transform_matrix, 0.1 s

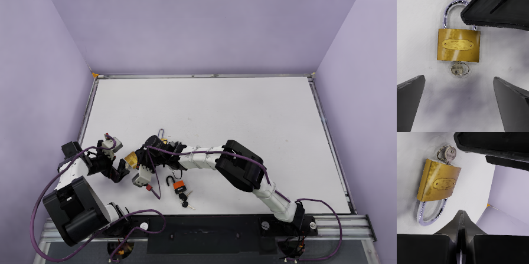R 277 269 63, 13 82 -56, 8 56 83, 0. L 234 332 60, 56 -53 -64, -67 -75 4, 88. Camera -156 7 953, 51 1 -86, 0 -100 -2
right matrix: -0.989 0.079 0.128 0.277 0.150 0.558 0.816 0.269 -0.007 0.826 -0.564 0.063; gripper: 0.000
left matrix: 0.495 -0.665 0.559 0.234 -0.403 -0.746 -0.530 0.332 0.770 0.037 -0.637 0.060; gripper: 0.088

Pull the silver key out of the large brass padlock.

right matrix: -0.987 0.090 0.131 0.277 0.159 0.533 0.831 0.277 0.005 0.841 -0.541 0.065
left matrix: 0.411 -0.694 0.591 0.236 -0.384 -0.720 -0.578 0.330 0.827 0.011 -0.562 0.056
